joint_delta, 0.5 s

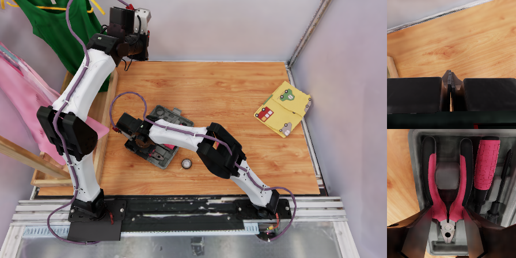R joints 63 133 108 -44 2 1, 231 139 23, 18 29 -94, 87 -49 2, 47. L joints -19 116 123 -42 0 0, 522 131 270, 76 -25 -60, -31 -95 0, 0. Camera -101 -30 844, 47 -2 -88, -1 -100 2

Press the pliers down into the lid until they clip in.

R500520621395506503502
